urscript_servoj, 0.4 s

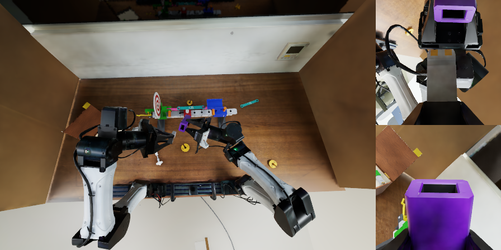R joints 29 66 35 33 -40 -42, 261 21 315, 36 93 3, 65 -28 71, 38. L joints -8 69 97 -90 55 -70, 179 87 404, 15 -84 -51, 69 -28 67, 24. Camera 40 22 909, 35 0 -94, -3 -100 -1
servoj([0.5054, 1.1550, 0.6173, 0.5793, -0.6987, -0.7357]) # right
rq_move(150) # right
servoj([-0.1367, 1.2051, 1.6902, -1.5642, 0.9637, -1.2239]) # left
rq_move(189) # left

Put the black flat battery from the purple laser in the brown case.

rq_move(185) # right
servoj([0.1276, 1.3465, 1.6814, -1.5415, 0.9411, -0.5613]) # left
rq_move(223) # left
